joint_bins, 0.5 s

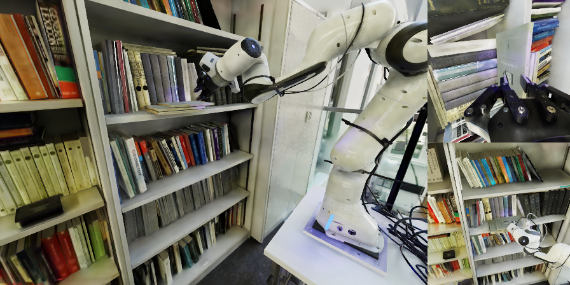R joints -4 -21 27 -127 -57 155 -11, 585 235 518, 89 -12 -45, -44 7 -89, 33. Camera -45 784 567, 65 -69 -32, -72 -69 2

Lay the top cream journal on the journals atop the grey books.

90 99 142 106 35 162 225 97
